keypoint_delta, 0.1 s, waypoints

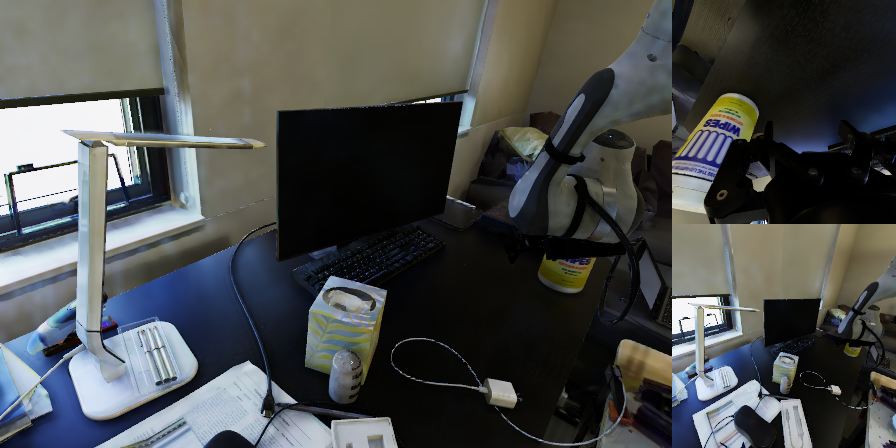R 467 448 763, 9 91 41, -99 12 -4, 88. Camera 571, 4 46 89, 100 -8 0

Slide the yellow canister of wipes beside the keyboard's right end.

R521510496528477506533503517
